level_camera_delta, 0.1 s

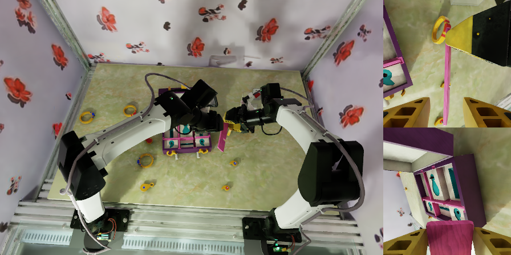R 147 659 371, -76 62 16, 60 78 -17, 37. L 88 604 320, 57 81 16, 82 -55 -16, 29. Camera 784, 1 88 47, 100 -1 0

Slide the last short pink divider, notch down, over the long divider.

R488479501506496507494 L500500500500500500501
